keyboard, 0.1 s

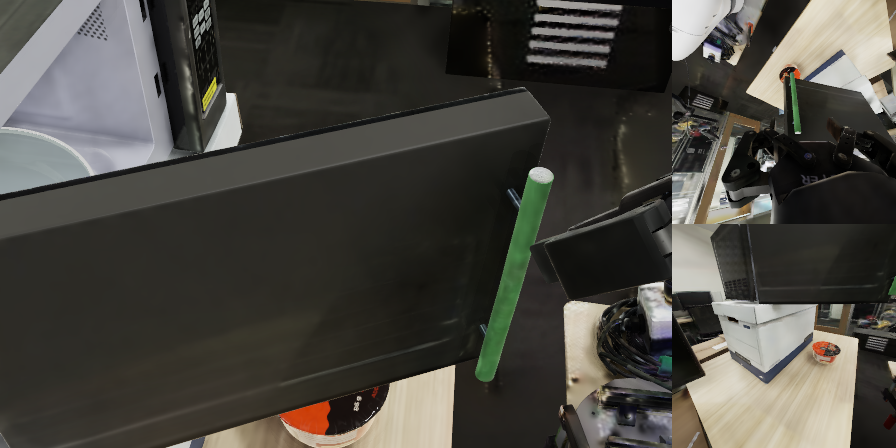R 142 303 279, -33 80 49, -84 -2 -53, 87. Camera 849, 0 73 68, 100 0 0

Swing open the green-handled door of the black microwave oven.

-
